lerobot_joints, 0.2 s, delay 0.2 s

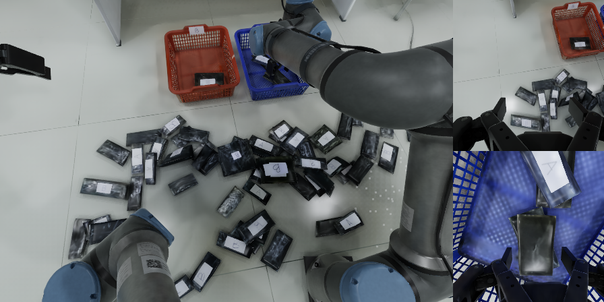R joints -73 -134 -72 -65 90 -19, 748 -217 51, -1 -1 -100, 58 -82 0, 73. L joints -45 -53 -110 -85 71 40, 369 368 442, 48 3 -87, 2 -100 -2, 88. Camera 75 1 753, 42 0 -91, 0 -100 1
{"right_j1.pos": -73.3, "right_j2.pos": -133.7, "right_j3.pos": -72.0, "right_j4.pos": -64.9, "right_j5.pos": 90.4, "right_j6.pos": -19.1, "right_grip.pos": 83, "left_j1.pos": -44.7, "left_j2.pos": -52.7, "left_j3.pos": -110.1, "left_j4.pos": -84.7, "left_j5.pos": 71.1, "left_j6.pos": 39.8, "left_grip.pos": 100}

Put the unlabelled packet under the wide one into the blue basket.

{"right_j1.pos": -73.2, "right_j2.pos": -127.5, "right_j3.pos": -67.4, "right_j4.pos": -75.0, "right_j5.pos": 90.1, "right_j6.pos": -19.0, "right_grip.pos": 100, "left_j1.pos": -44.7, "left_j2.pos": -52.7, "left_j3.pos": -110.1, "left_j4.pos": -84.7, "left_j5.pos": 71.1, "left_j6.pos": 39.8, "left_grip.pos": 100}
